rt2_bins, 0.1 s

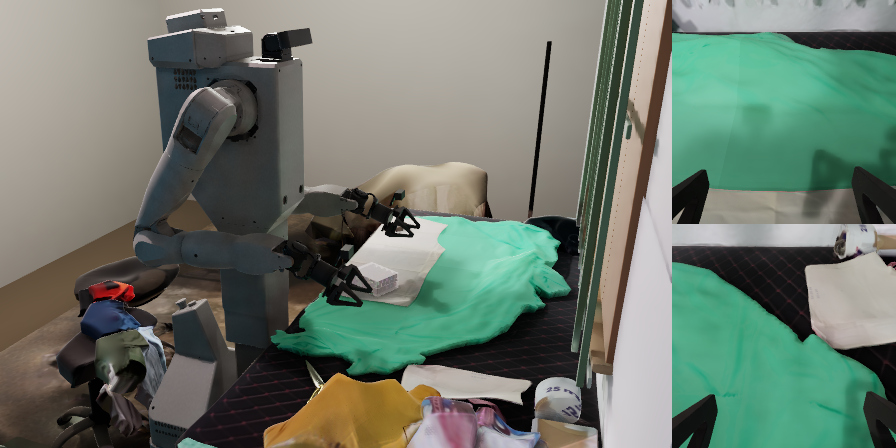R 437 -239 141, 92 2 -39, 3 -100 1, 89. L 451 248 154, 93 -1 -36, -1 -100 0, 89. Camera 885 -1651 879, -33 88 -34, 94 35 0

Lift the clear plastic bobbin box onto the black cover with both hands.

0 128 130 127 128 129 134 3 127 128 127 128 129 124 2
